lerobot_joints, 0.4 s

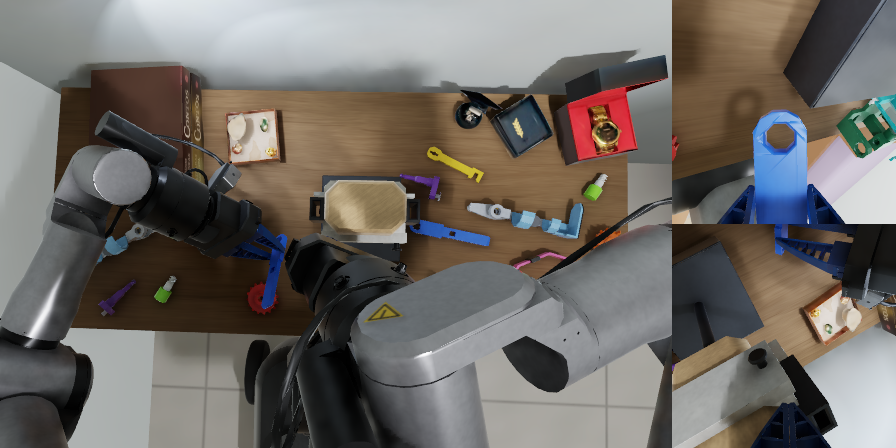R joints -87 -38 51 -130 -73 100 -141, 304 30 327, 32 24 -91, 33 88 35, 0. L joints -34 43 -27 -78 95 92 53, 291 135 107, -32 -62 -71, 41 -77 49, 25. Camera 292 5 858, 6 4 -100, 1 -100 -4
{"right_j1.pos": -86.6, "right_j2.pos": -38.4, "right_j3.pos": 51.3, "right_j4.pos": -130.3, "right_j5.pos": -72.9, "right_j6.pos": 99.5, "right_j7.pos": -140.7, "right_grip.pos": 0, "left_j1.pos": -34.0, "left_j2.pos": 43.0, "left_j3.pos": -26.8, "left_j4.pos": -77.7, "left_j5.pos": 94.6, "left_j6.pos": 91.8, "left_j7.pos": 52.6, "left_grip.pos": 25}

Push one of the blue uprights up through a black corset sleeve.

{"right_j1.pos": -86.6, "right_j2.pos": -38.4, "right_j3.pos": 51.3, "right_j4.pos": -130.3, "right_j5.pos": -72.9, "right_j6.pos": 99.5, "right_j7.pos": -140.7, "right_grip.pos": 0, "left_j1.pos": -34.6, "left_j2.pos": 39.5, "left_j3.pos": -25.9, "left_j4.pos": -68.8, "left_j5.pos": 101.0, "left_j6.pos": 92.9, "left_j7.pos": 44.5, "left_grip.pos": 11}
